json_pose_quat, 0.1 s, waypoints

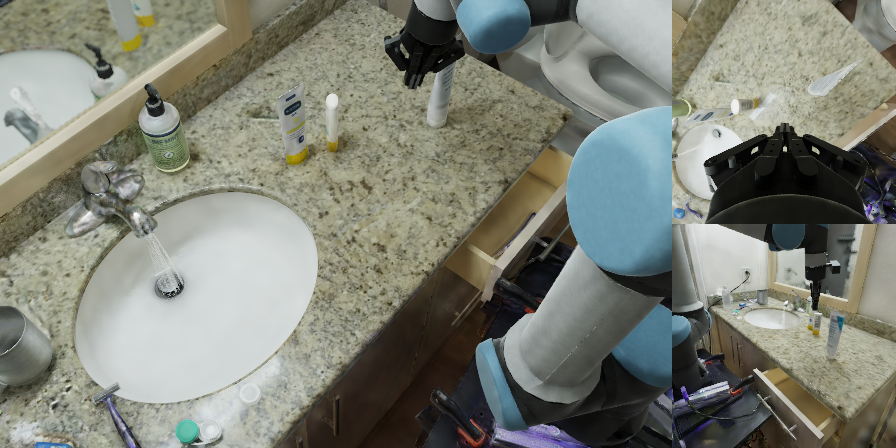R 462 -225 192, 16 -1 -99, -80 -59 -12, 1. Camera 144 503 921, 31 -48 -82, -84 -54 0
{"arm": {"position": [0.462, -0.225, 0.192], "rotation": [0.033, -0.887, 0.454, -0.072], "gripper": 0.001}}

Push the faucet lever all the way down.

{"arm": {"position": [0.576, -0.152, 0.209], "rotation": [0.024, -0.937, 0.342, -0.072], "gripper": 0.000}}
